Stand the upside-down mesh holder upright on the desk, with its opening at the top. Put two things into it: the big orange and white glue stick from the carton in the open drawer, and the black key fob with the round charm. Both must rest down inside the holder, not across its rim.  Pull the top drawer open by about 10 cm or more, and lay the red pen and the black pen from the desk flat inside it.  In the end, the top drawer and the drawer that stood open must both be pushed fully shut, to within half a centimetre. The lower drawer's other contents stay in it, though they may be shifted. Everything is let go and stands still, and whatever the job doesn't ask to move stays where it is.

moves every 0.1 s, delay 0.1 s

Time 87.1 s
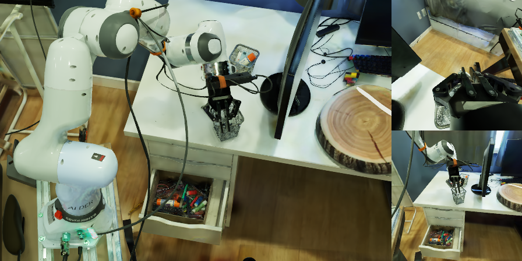C556 R525835468515570430405490469020e443711459

R482509458515483511500
R480515462516481512500
R482514472514484510500
R479521480514484510500
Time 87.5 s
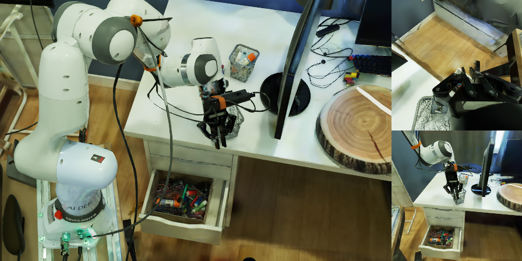C556 R521839456517579441411486456020e443701448

R478527488514484509500
R480528493513484508500
R479533495513484509500
R478536497513483509500
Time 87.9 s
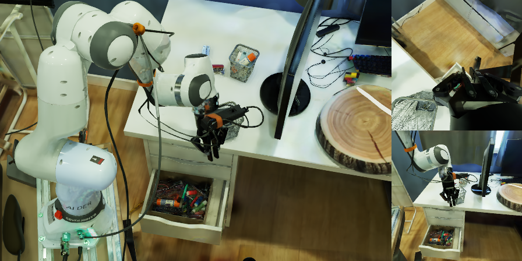C556 R515848451516587453418485445020e445698443

R479536498513484509500
R479539498512484509500
R480542498512484509500
R481542498512484508500
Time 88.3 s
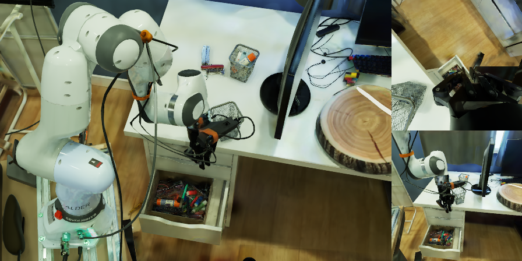C556 R507860450513593467428486432020e450700443

R481544498512485509500
R480545498512485509500
R481543498512485509500
R481544498513485508500
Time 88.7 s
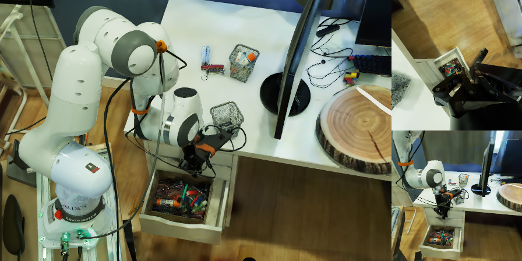C556 R502871449509597477437488424020e457705445

R480545499513484509500
R480544500513484508500
R480545503513484509500
R481547506513484509500
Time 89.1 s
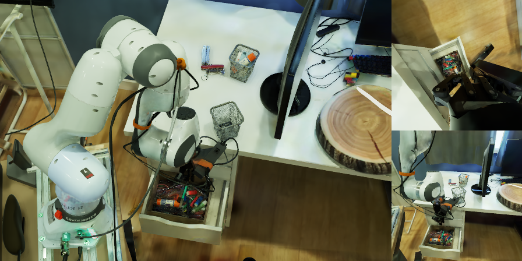C556 R495883448502599489447492416020e469714445

R484545509513484508500
R486547514514484508500
R486549517514484508500
R486548519514485508500
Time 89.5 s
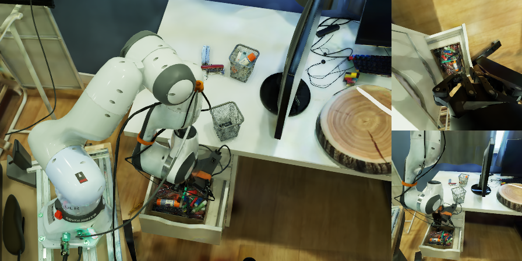C556 R489894449494600499458497409020e480726441

R486549520514485508500
R485550521515484508500
R485548521515485508500
R485549521515485508505
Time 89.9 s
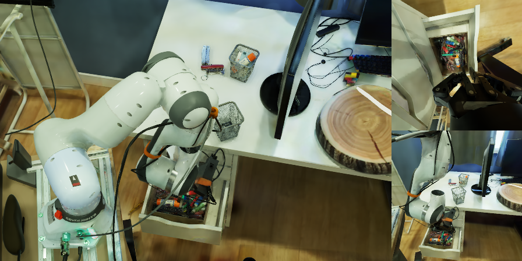C556 R485906453485599508469503405020e491740435

R484551520515486508505
R485550518513486507500
R486552517512488506509
R487554517510489505509
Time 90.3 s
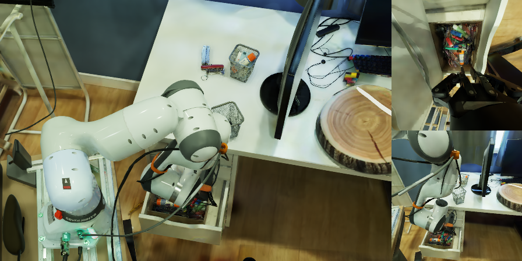C556 R480920459476595519479514403027e499757421

R487553516509490504506
R489541513507492503500
R490537511505493501500
R491532509504494500500
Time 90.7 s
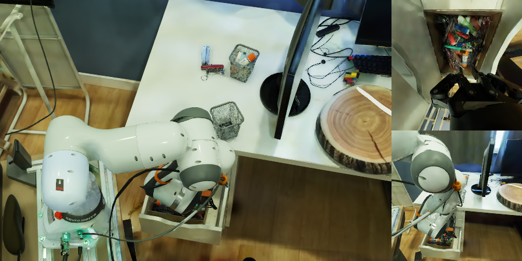C556 R479930462471593523483518403034e501770413

R491530507503494500500
R491527507502495500500
R491524505502495500500
R491520504502495500500
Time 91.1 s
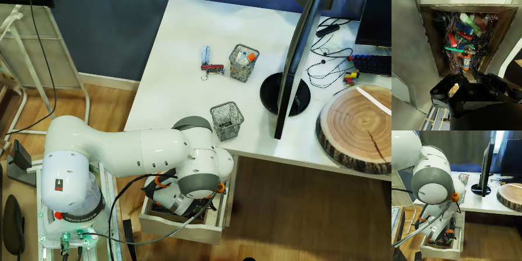C556 R478937464471593524484519403034e500777412

R491518502502495500500
R491516502502495500500
R490516502502495500500
R490516501502495501500
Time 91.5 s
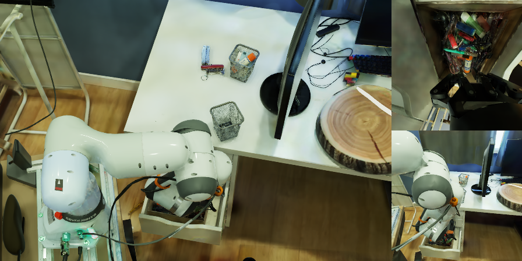C556 R479941465471593524484520403034e500782411

R490513501501495501500
R490510500502496501500e497512497
R491507500502496500500
R490506499502496500500
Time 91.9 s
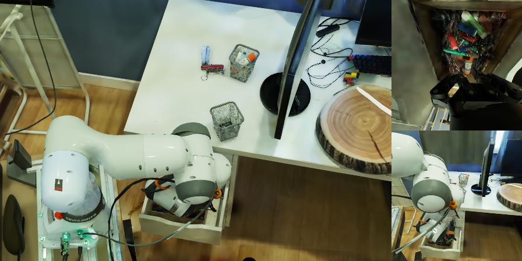C556 R478943465471593524484520403034e499784411

R490505500502496500500
R489504501502496500500
R491504501501497500500
R494503501
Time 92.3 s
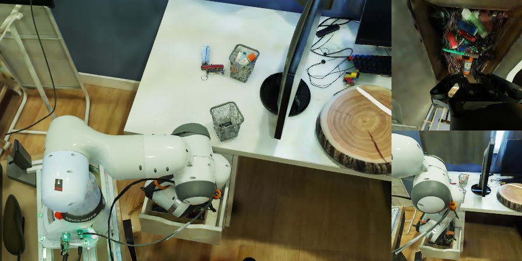C556 R477944465470593523487520403034e499784411

R497501502e499503498
Re500502497
R502500500
R503500498
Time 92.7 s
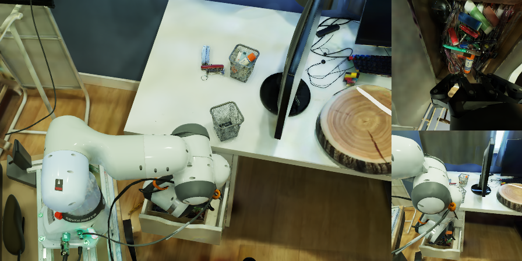C556 R475944466470592524489521403034e499785411

R503501497
R501501496
R500501496
R499501497
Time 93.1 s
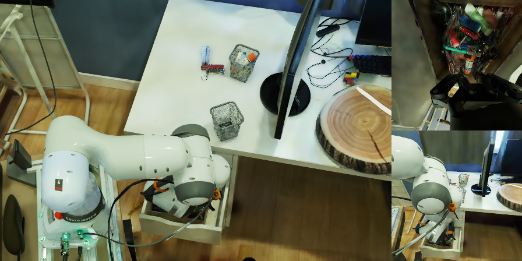C556 R476944466471592524488521403034e499786411

R499500498
hold
hold
hold
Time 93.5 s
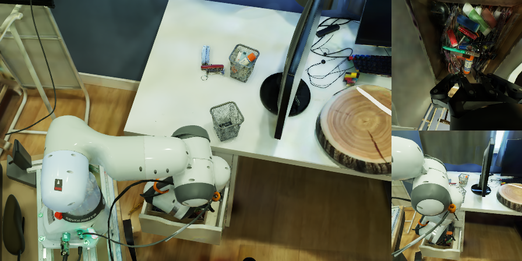C556 R476945465470592524488521403034e499786410

R500504500498501501500
R500508499497502501500
R500515498495504502500
R500520499494505503500
R499517501495504502500
R499516504497503502500e495512506
